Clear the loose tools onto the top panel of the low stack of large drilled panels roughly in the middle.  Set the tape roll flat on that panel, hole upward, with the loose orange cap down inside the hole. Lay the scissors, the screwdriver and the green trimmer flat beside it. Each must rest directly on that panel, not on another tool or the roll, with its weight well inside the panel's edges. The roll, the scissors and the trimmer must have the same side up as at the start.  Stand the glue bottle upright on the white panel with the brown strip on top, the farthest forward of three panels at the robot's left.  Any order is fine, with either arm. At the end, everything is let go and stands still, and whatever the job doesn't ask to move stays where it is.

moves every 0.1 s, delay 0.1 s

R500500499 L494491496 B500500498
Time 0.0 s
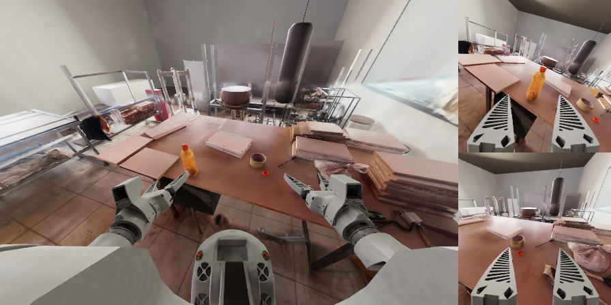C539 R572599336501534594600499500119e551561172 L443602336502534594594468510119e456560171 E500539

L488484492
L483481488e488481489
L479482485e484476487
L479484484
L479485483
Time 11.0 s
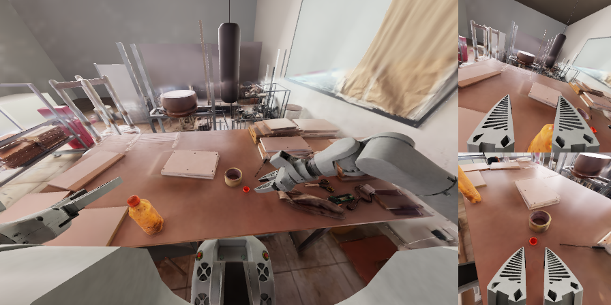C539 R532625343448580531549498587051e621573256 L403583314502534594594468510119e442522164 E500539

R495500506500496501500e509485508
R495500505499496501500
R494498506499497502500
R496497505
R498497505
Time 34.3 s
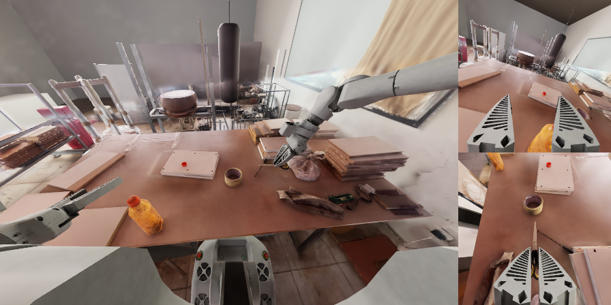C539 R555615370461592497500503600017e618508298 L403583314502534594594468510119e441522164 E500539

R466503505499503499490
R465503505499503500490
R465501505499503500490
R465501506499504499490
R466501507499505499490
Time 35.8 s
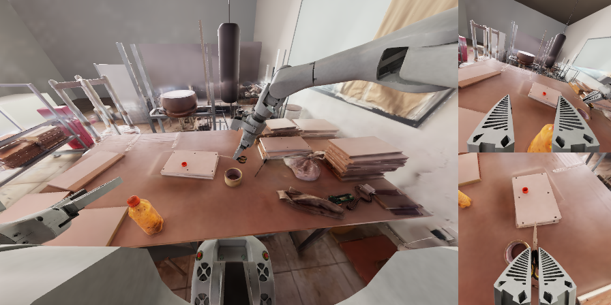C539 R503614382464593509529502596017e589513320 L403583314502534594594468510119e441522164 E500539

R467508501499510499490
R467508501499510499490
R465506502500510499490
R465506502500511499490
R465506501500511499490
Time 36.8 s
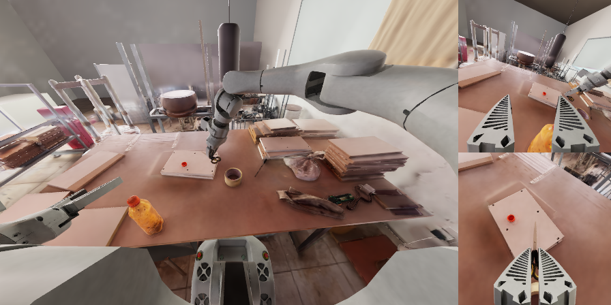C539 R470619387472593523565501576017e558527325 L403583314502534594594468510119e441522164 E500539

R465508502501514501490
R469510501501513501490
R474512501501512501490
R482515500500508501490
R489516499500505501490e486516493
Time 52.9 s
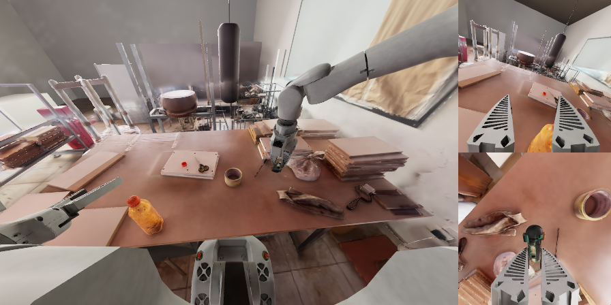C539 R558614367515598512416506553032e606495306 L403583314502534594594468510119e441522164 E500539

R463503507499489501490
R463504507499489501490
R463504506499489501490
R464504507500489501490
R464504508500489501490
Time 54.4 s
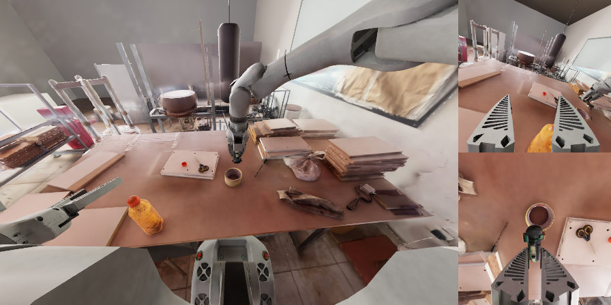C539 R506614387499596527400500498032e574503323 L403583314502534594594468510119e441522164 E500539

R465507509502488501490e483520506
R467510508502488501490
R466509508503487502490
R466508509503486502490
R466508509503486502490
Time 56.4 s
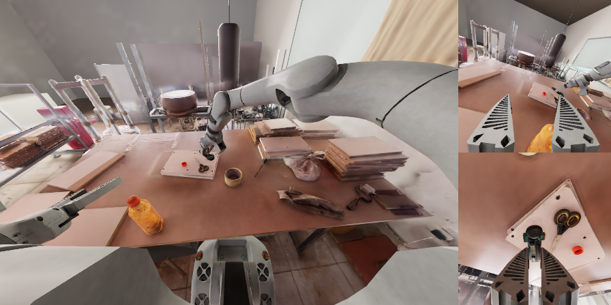C539 R462627408467587538426501432032e547527324 L403583314502534594594468510119e442522164 E500539

R503513495
R503512495
R501511496
R501510497
R501508497499500500514
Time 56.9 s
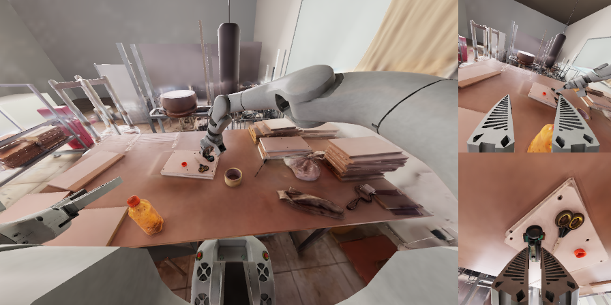C539 R463631407467587537426501433032e547531324 L403583314502534594594468510119e442522164 E500539

R501505497499500500513
R500504497499500500512
R500504497
R500504497
R501504497
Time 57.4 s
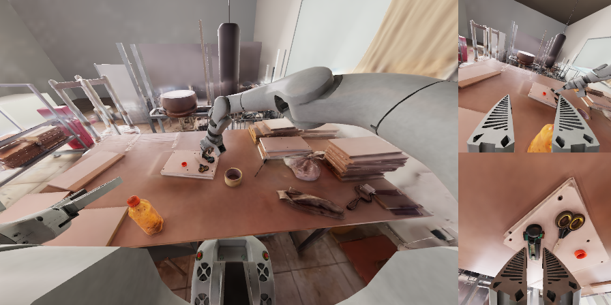C539 R462631407467587537426500433042e547531323 L403583314502534594594468510119e442522164 E500539

R501502498
R501502499
R500501499
hold
hold
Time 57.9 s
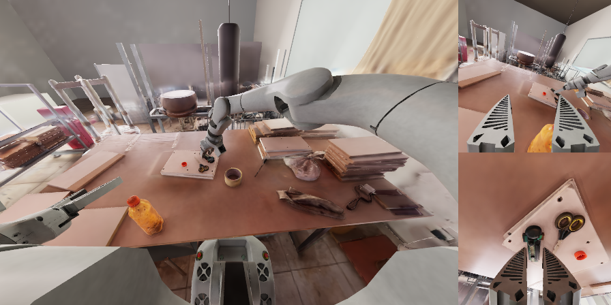C539 R462632407467587536426500433042e548530324 L403583314502534594594468510119e441520164 E500539

hold
R502487498 L497493494498503500500
R504475496 L494486488497506500500
R505463498 L495497478495509503500
R508459500502501499500 L497509472495511505500e502501500
R506467501 L496509478497508504500e505513499
R512472505502500499533 L500512479498507504500
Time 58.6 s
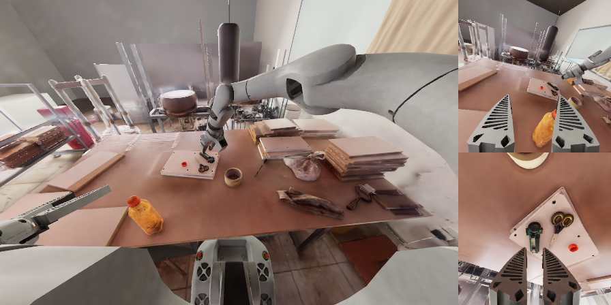C539 R465619405469587537426502433042e554521325 L401581305514540591596473497119e440516164 E500539

R521473508502501499533 L505517475498510507500
R527471511503501498518 L508519474499512508500
R528473511503501498500 L511519476500512508500e507516499
R529475512503501499500e523487500 L515521480500512508500e506517499
R532477513503501498500e524489499 L517521483501512507500
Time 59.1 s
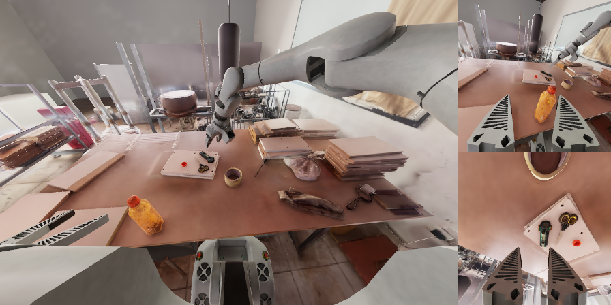C539 R477608409472587541425506434074e562513325 L407592292527545585596486477119e442521164 E500539

R533479513503501498500 L518523487502512507500
R532479513503501498500 L518525489502512507500
R531479513503501499500 L516527497503511507500e483507502
R532480513503501499500 L514528504503511507500e475507503
R533481513503501498500 L507517503501507505500
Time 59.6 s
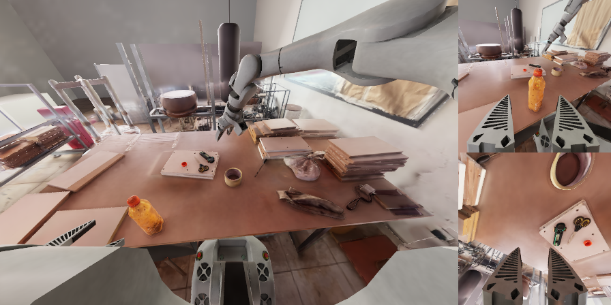C539 R493600414475586545424511436074e572508324 L416605288538546580591498458119e439528164 E500539

R533481513503501498500 L502505502501502502500
R533482512503501498500
R533482512503501498500 Le493490501
R533482512503501499500 Le491489501
R533482513503501499500
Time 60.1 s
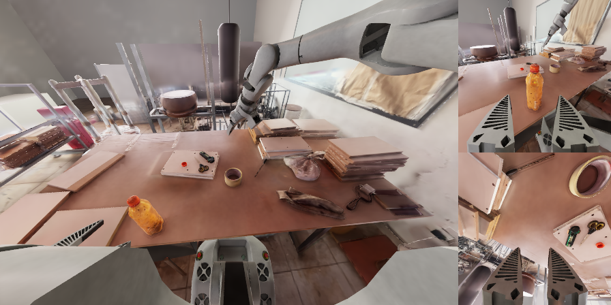C539 R509593420478585549424517437074e581504321 L416607289539546579590500456119e435528165 E500539

R533483513502501498500e516498495
R533483513502501498500e515498495
R533486512502501499500
R535487512503501499500
R533484512503501498500
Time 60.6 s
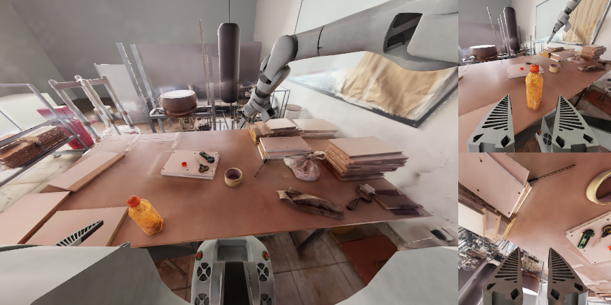C539 R526587425482583552424521439074e588502319 L416606289539546580590500456119e434526165 E500539

R532484513503501498500
R533485514503501499500
R535485514503501499500
R534485514504501499500
R532485515504501499500
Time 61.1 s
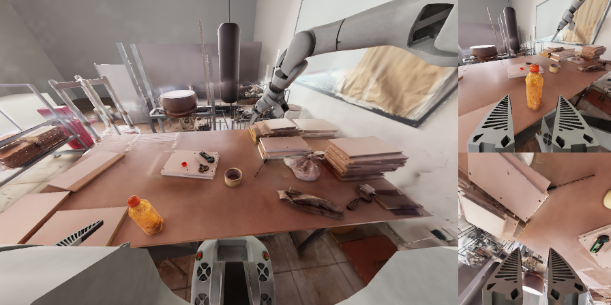C539 R543582431485582555424526441074e594500316 L416606289539546580590500456119e434526165 E500539

R518489510
R515490509503501499500
R517491510503500499500
R518491510503500499500
R512492508
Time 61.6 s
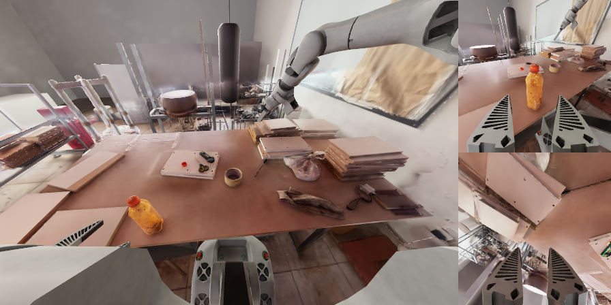C539 R553580434488581558424530442074e598500314 L416606289539546580590500456119e434526165 E500539

R510494507502501500500e506505498
R509496506503501500500
R510503503
R507504502501500499500
R505501503
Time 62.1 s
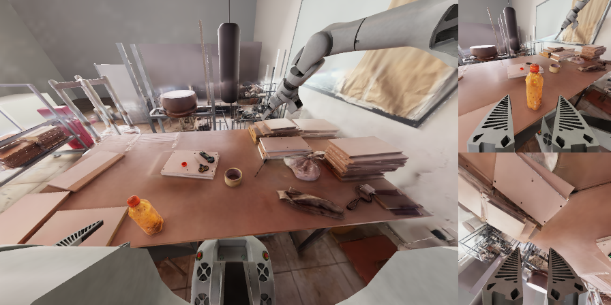C539 R558579437489579560424532444074e600502313 L416606289539546580590500456119e434526165 E500539

R504500503
R504501503502500500500
R505501504
R503501503
R500499502
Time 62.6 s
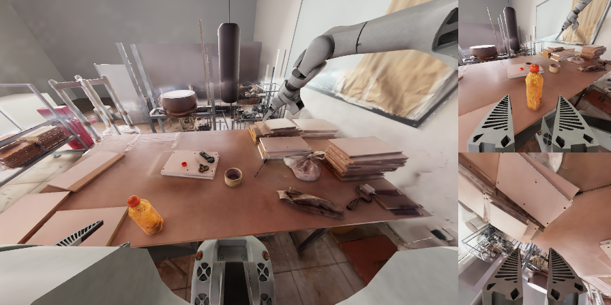C539 R560580437490578561424534445074e601502312 L416606289539546580590500456119e434526165 E500539

R499499502
R498499502
R498499502
R499498501
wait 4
L503505508
L507509515
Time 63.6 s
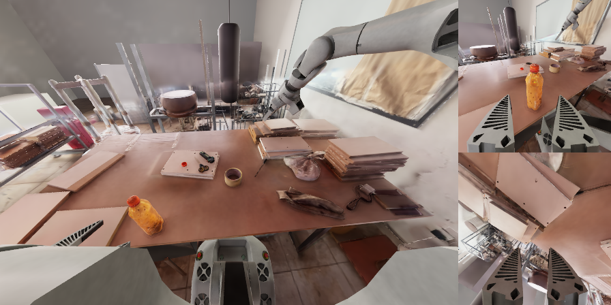C539 R560580438490578562424534445074e601503312 L416607290539546580590500457119e433527165 E500539

L511514521
L513515524
L513515525
L512514525
L511513523
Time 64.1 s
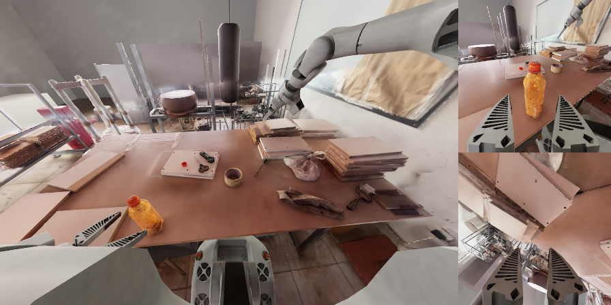C539 R560580438490578562424533445074e601503312 L422614301539546580590499457119e429534167 E500539

L510512521
L509510518
L508509516
L506507512
L504506510
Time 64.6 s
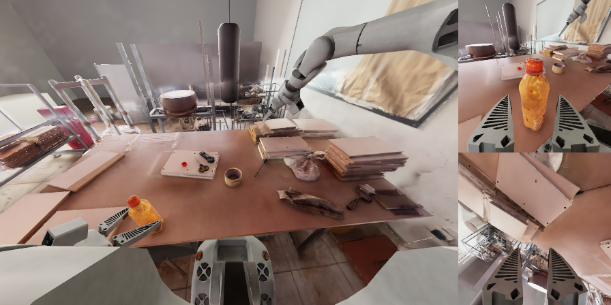C539 R560580438490578562424533445074e601503312 L426618309539546580590499457119e425541169 E500539

L502504505499500501495
L501502502499500501495
L501502500500501501490
L500503500500501501490
L500502500500500500490
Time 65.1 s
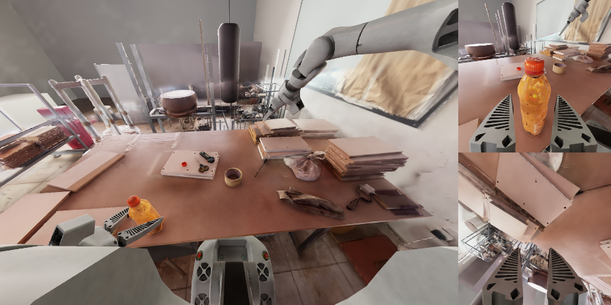C539 R560580438490578562424534445074e601503312 L426619311539546580590500457105e424542170 E500539

L500501500500500500490
L500501500500500500490
L500501500499500500490
L500500500499500500490
L500500500500500500490
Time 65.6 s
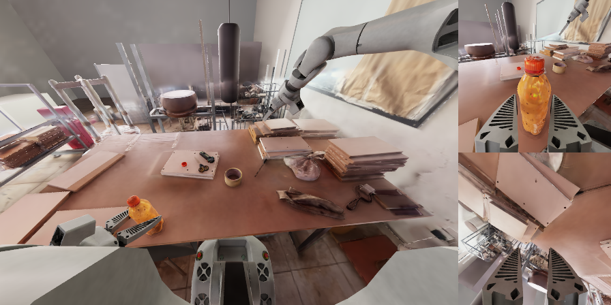C539 R560580438490578562424534445074e601503312 L427619311539546580590499456085e424543170 E500539

L500500500500500500490
L500500500500500500490
L500500500500500500490
L500500500500500500490
L500500500500500500490
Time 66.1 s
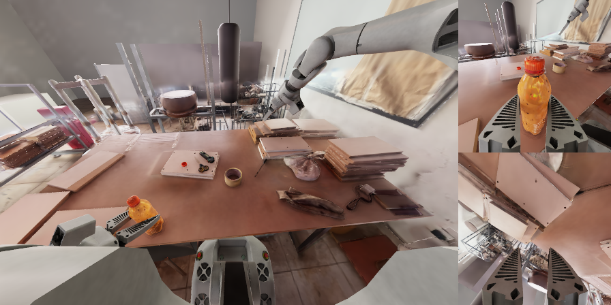C539 R560580438490578562424534445074e601503312 L427619311539546580590500456073e424542170 E500539

L500500500500500500490
L500500500500500500495
L500500500500500500495
L500494500500500500495
L500488500500500500505
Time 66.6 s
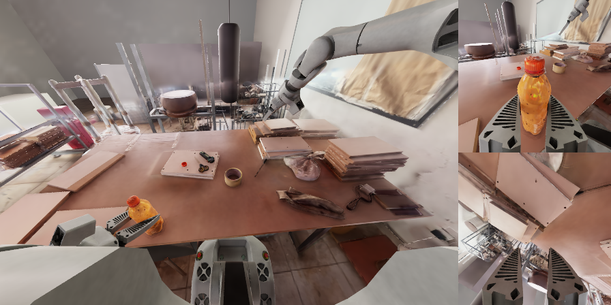C539 R560580438490578562424534445074e601503312 L426619311539546580590500456072e425542170 E500539

L501481500
L501478499
L502476499
L502475499
L503485499
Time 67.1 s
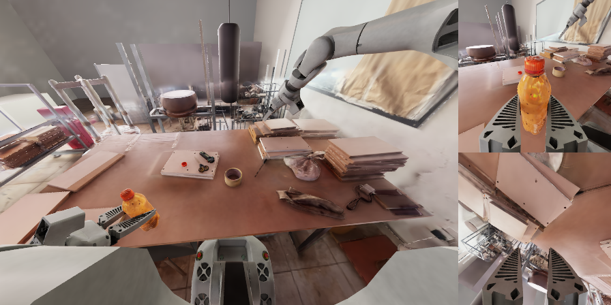C539 R560580438490578562424534445074e601503312 L426608311538546580590501456072e425537169 E500539

L503496498
L502499499
L502499500
hold
hold
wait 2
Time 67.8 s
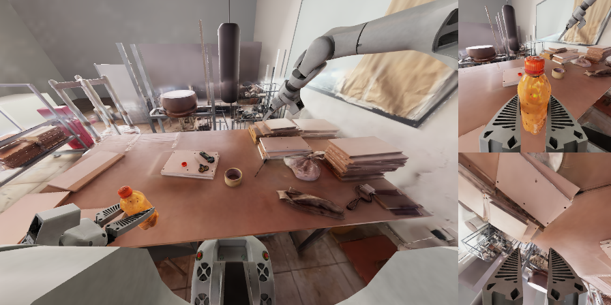C539 R560580438490578562424534445074e601503312 L426607311539546580590500456072e426535168 E500539

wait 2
L495494502500496500500
L489487504500492500500
L478486508500489501500
L471488511500489501500
L467490513500490500500
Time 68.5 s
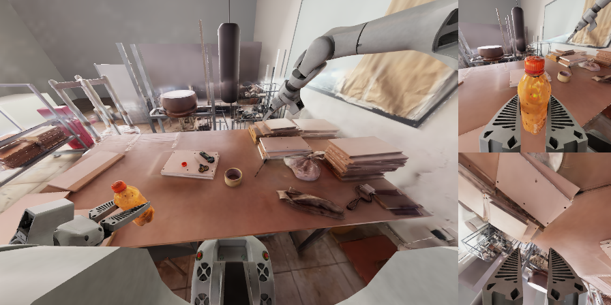C539 R560580438490578562424534445074e601503312 L419602313528547584595500468072e428534167 E500539

L467491515500490500500
L467493516500491500500
L467494516501492501500
L466494516501492501500
L465495516500492500500
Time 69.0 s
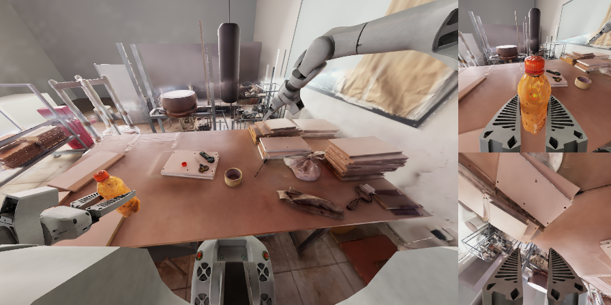C539 R560580438490578562424534445074e601503312 L403598320515546587599499484072e424538169 E500539

L465496516500492500500
L465496516500492501500
L464496516501492501500
L464496516501493501500
L464496516501493501500
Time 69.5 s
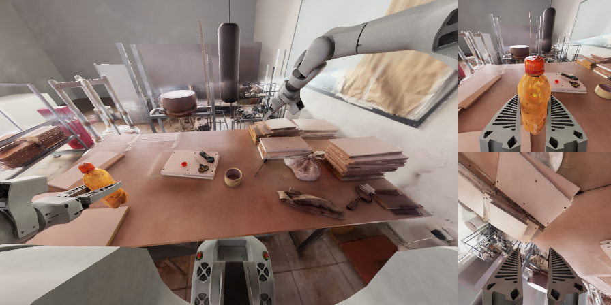C539 R560580438490578562424534445074e601503312 L386597327503547588600499497072e417543174 E500539

L464496517500493501500
L464496517500492500500
L464496517501492500500
L464496516501493501500
L464496516501493501500
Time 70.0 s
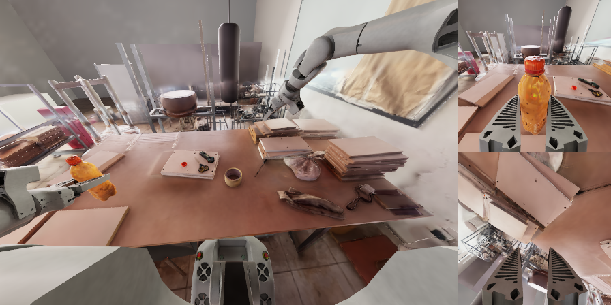C539 R560580438490578562424534445074e601503312 L370597335492547588599499510072e409549181 E500539

L464496517501492501500
L464496517501492501500
L465496517500493500500
L464496516500493500500
L463496517501492501500e486514523
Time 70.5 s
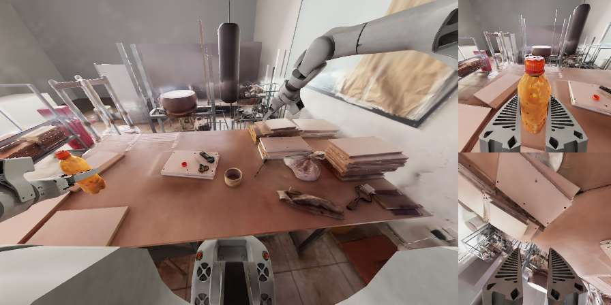C539 R560580438490578562424534445074e601503312 L353596342480547586597499523072e401554190 E500539

L464496517501492501500e487514523
L464496517501492501500
L463496516501492501500
L464497516501492500500
L464497517501492500500
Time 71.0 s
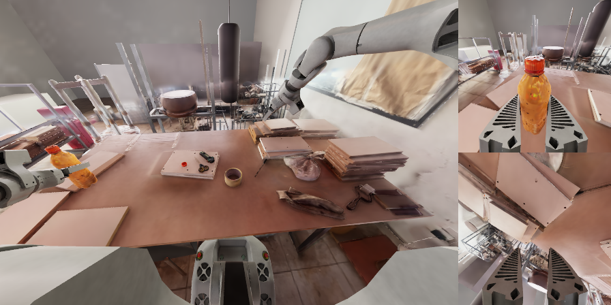C539 R560580438490578562424534445074e601503312 L336597349468547583593500536072e395558201 E500539

L464497517501492501500
L464496517501492501500
L463496516501492501500
L463495516500492501500
L462495516500492501500
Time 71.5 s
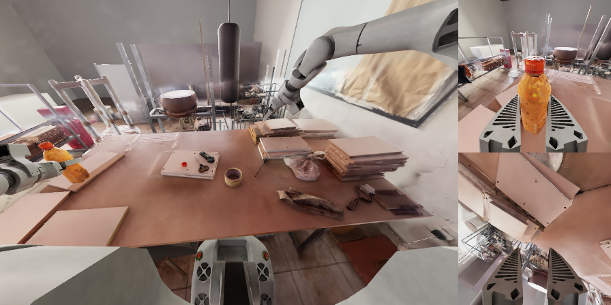C539 R560580438490578562424534445074e601502312 L319598356458547577588500548072e389560213 E500539

L463495516501492501500
L463496516502491501500
L461494516502490501500
L459493516502490501500
L459492516502491502500
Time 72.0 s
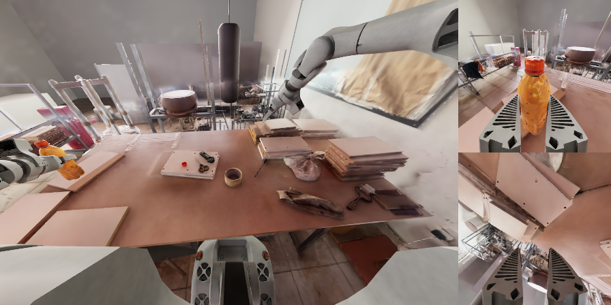C539 R560580438490578562424534445074e601502312 L304602363448548571580499560072e384560228 E500539

L459492516501490502500
L459493515501490502500
L459492515502489502500
L459494514502489502500e498498538
L461496514502488502500
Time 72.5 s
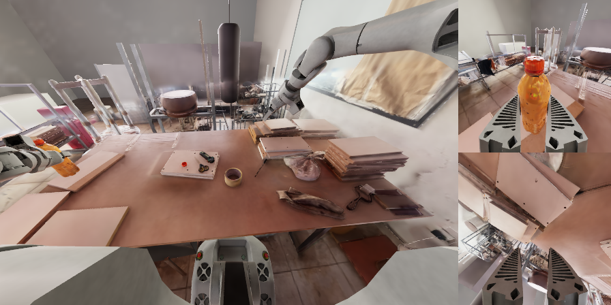C539 R560580438490578562424534445074e601503312 L287606370437549561570500572072e382559244 E500539

L466497513503489502500
L476493508503492502500
L483497503502494501500
L488505501501495501500
L491508500501495501500
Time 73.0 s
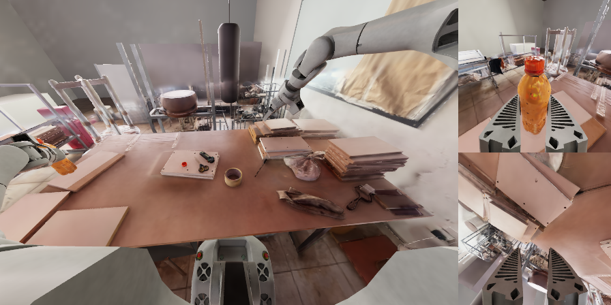C539 R560580438490578562424534445074e601502312 L279609374431548554561500579072e383559256 E500539

L493506500501497502500
L494504499
L495503499
L496503499
L496501499
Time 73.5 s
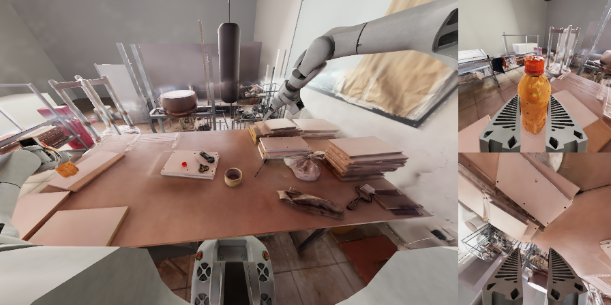C539 R560580438490578562424534445074e601502312 L278613374429547552559500581072e384561258 E500539

L496500499
L496502499
L496502499
L496499499500499501540
L496497499500499501540
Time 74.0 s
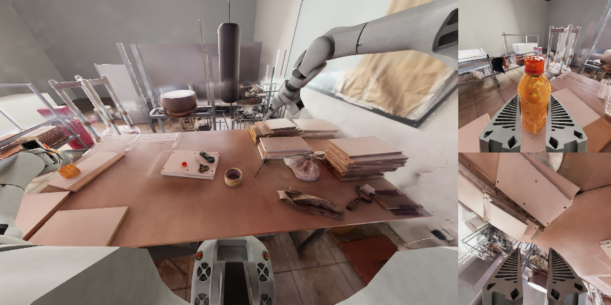C539 R560580438490578562424534445074e601502312 L278615374429547553559499581085e384561258 E500539

L496497499500499501528
L496498498500499501508
L496498497
L497498498
L497499499
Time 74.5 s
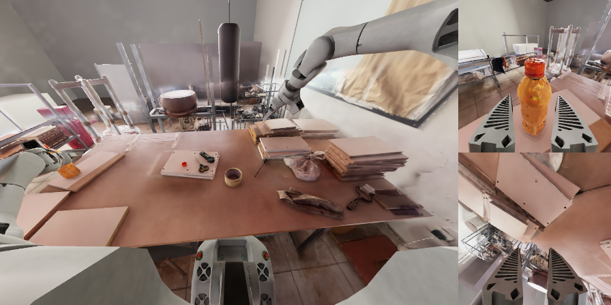C539 R560580438490578562424534445074e601502312 L278615374429546552559500581113e384561258 E500539

L498499499
hold
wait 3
L508494495
L516489489
L526493484
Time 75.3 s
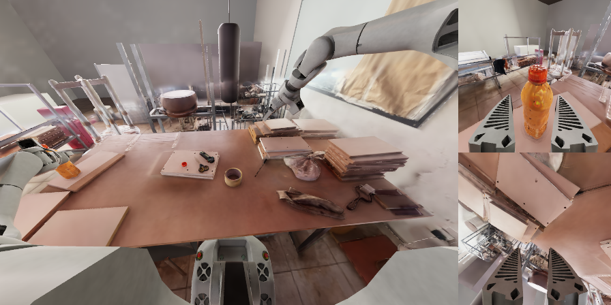C539 R560580438490578562424534445074e601502312 L279610372427544552558499582113e384563254 E500539

L530495481
L532494481
L532494481
L531493482498502498500
L530492483497502498500
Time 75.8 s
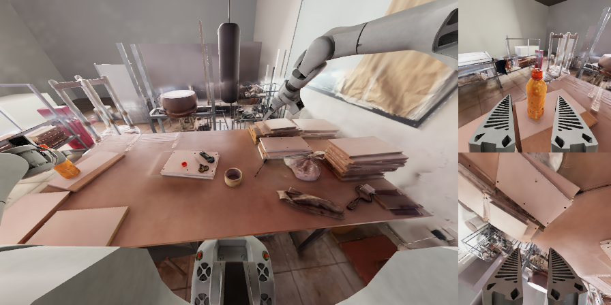C539 R560580438490578562424534445074e601502312 L291602363428545552558499581113e386567243 E500539

L530494494493506495500
L530495504489509491500
L529491512489510492460
L529489516490510493460
L532494517490510494460
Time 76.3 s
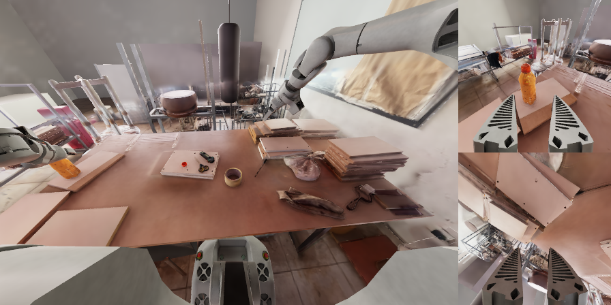C539 R560580438490578562424534445074e601502312 L306600364441561553568503573070e383561245 E500539

L531493517491510494477
L531494517492510494485e488464515
L531494517493509495500e488459511
L527494514493508497500
L527494515494508497500
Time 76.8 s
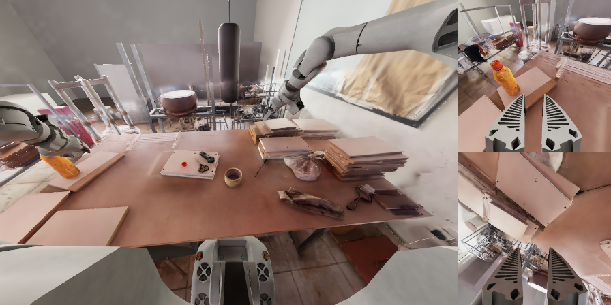C539 R560580438490578562424534445074e601502312 L323599373456574551580506560046e379546254 E500539

L530494515495509496500
L531494515495509496500e497459512
L532495515495509496500e498454511
L526491514496507498500
L528490516497507497500
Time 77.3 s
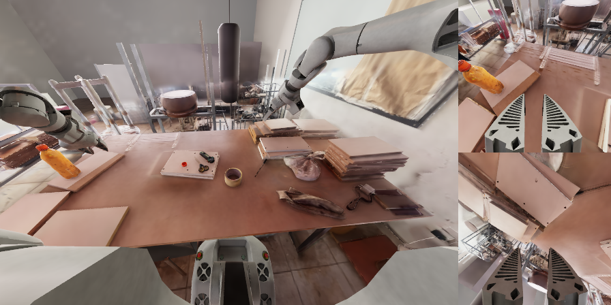C539 R560580438490578562424534445074e601502312 L340601379469582549589506546046e378532262 E500539

L532490517498508496500e502481517
L533489516498508496500e502484516
L532489516498508497500
L534490516498508497500
L539495515498508496500
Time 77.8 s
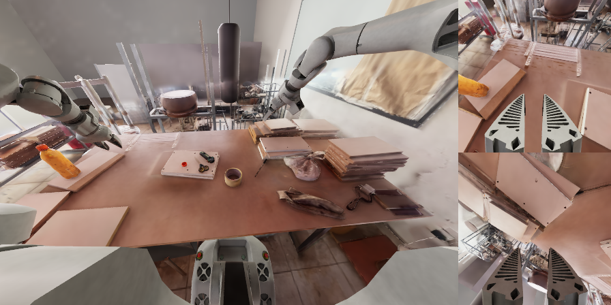C539 R560580438490578562424534445074e601502312 L356600386479586547594504534046e379526270 E500539

L540497514498508496500e503492515
L539499512498509496500e503489514
L535491514500508497500
L537494513499508497500
L540500510498508497500
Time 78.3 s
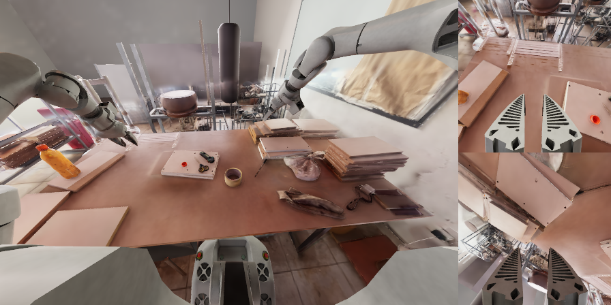C539 R560580438490578562424534445074e601502312 L373602391490589544598501521046e381525278 E500539

L540495511500508497500
L539498509499508497500
L540501507498508497500
L526496506500505498500
L522498504500504499500
